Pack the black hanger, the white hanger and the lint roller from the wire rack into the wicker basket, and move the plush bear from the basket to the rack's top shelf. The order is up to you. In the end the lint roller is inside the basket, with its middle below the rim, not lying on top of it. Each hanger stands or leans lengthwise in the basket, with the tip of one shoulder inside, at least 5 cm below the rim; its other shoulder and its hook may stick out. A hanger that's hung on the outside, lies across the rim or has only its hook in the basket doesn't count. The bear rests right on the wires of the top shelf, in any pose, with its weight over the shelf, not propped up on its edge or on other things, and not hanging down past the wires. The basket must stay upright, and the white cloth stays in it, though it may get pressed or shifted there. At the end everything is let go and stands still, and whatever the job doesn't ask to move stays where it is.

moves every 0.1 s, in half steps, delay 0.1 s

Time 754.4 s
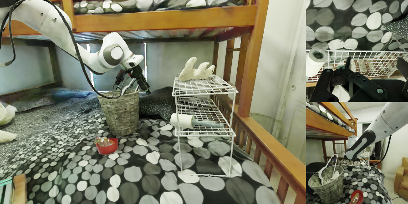C518 R498554468554583517495483598088e387467375

R552524436494532481500
R552526432492534481500
R546520439492530481500
R548520437490532481500
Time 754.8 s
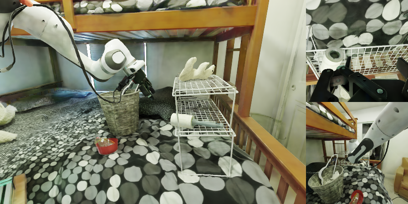C518 R505560458559580505510486598088e384472379

R548522435490536481500
R543514445492530481500
R547514445490532481500
R548512449490532481500
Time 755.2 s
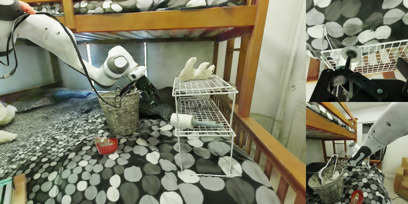C518 R511566448562578492526489596088e383479384

R548508455490530481500
R548506465492524481500
R545504475494518483500
R542502483496514485500
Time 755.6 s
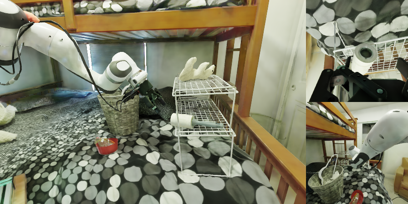C518 R515570440564574479539492592088e383485387

R538498488497512488500
R533494494497510490500
R528490499497508490500
R524490501499506490500
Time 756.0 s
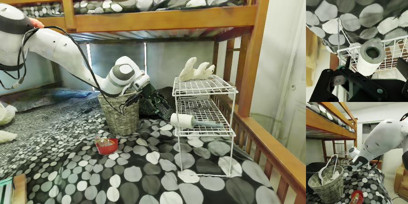C518 R519573436564572474544493589088e384488389

R524490503499506490500
R522492501499506492500
R522490503499504492500
R519486506499502492500
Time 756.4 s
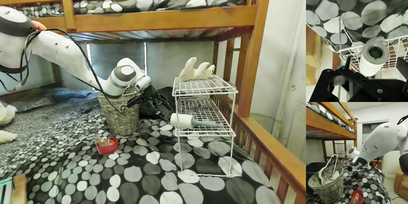C518 R521574434564571472547493588088e385490390

R515484510501500492500
R513484512501500494500
R510482513501500494500
R510482513501500494500
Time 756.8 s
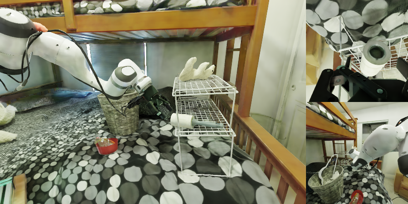C518 R521574434564571471548492588088e385491391

R509484511
R507490507
R504496502
hold
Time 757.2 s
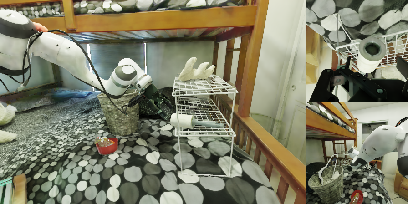C518 R522572436566570471547491588088e386492391

hold
hold
hold
hold
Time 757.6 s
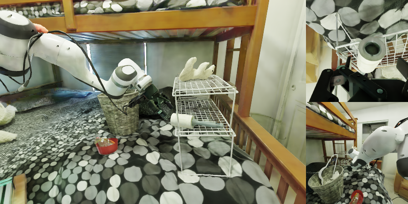C518 R523573436566569471547491588088e386493392

hold
R517516494498500496500
R529530489497500492500
R540540487495502489500
R546542489495500489500
R545540495497498492500
R540534501501496494500
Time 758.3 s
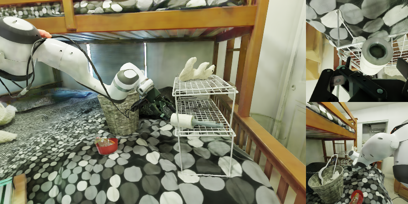C518 R527577432568565466550493586088e387498393

R534530506502494496500
R527524507504494497500
R523522509504494498500
R521522509504496498500
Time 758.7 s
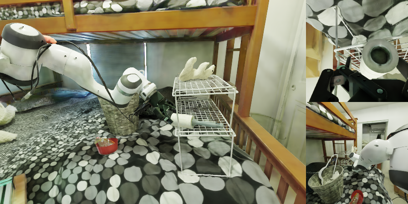C518 R531580430569564466549493587088e390501394

R521522509504496498500
R521522511504496498500
R517518510504494498500
R513514512504494500500
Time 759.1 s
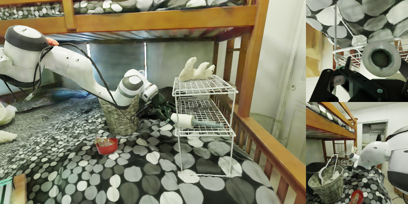C518 R532582430569563465550493586088e391503394

R510512513506494501500
R509510513506494501500
R507510513506494501500
R507510513506494501500
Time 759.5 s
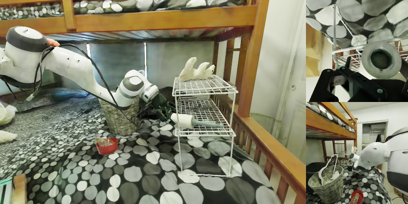C518 R533582430570563466549492587088e392503395

R505510509
R503506504
hold
hold
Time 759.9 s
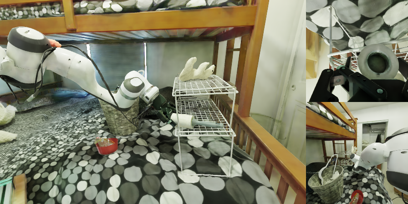C518 R534583431571563468547491588088e392504395

R496498502
R494498501
R494498501
R494498499
R496498500
R496498498
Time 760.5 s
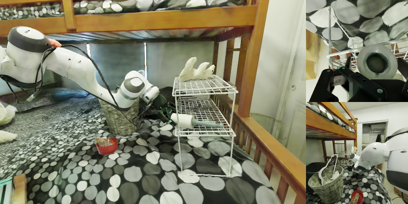C518 R534583432571564469547490588088e393503394

R496500498
R497500496
R498502496
R499500494
R499500494
R499500494
R498500496
hold
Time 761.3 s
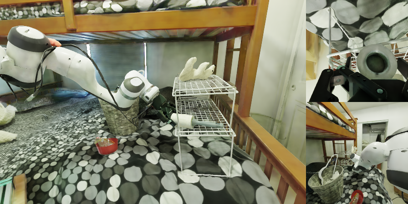C518 R534583432570564469547490588088e393503394

hold
hold
R498498498498500500460
R498498498498500500460
R498498498498500500460
